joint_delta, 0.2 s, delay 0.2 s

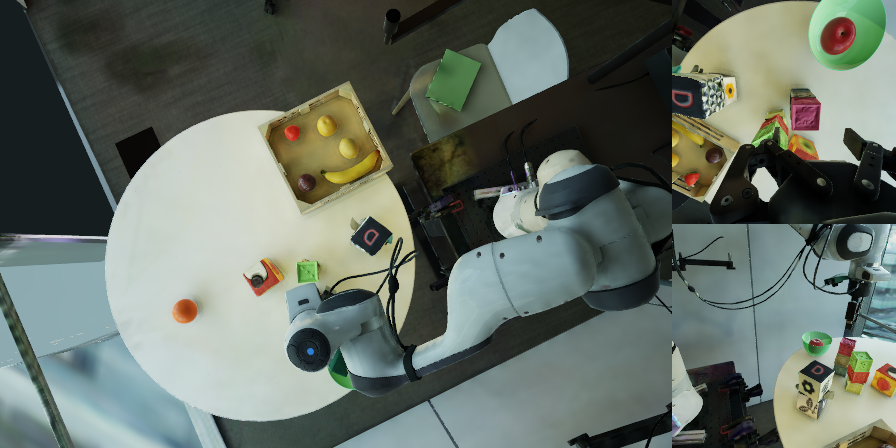R joints 6 16 -9 -104 2 120 51, 633 -17 235, -1 0 -100, 80 60 -1, 83. Camera 526 -136 1250, -2 -6 -100, -91 42 0

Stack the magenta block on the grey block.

done
